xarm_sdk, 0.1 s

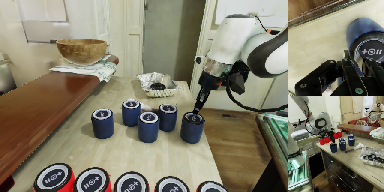R 410 47 114, 17 -5 -98, 2 100 -4, 16. Camera 372 624 440, 38 -80 -45, -89 -45 4
arm.set_servo_cartesian([410.2, 47.3, 114.1, -177.4, 9.6, 179.4])
arm.set_gripper_position(159)

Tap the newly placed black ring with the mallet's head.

arm.set_servo_cartesian([409.4, 46.9, 124.7, -177.4, 9.6, 179.4])
arm.set_gripper_position(157)
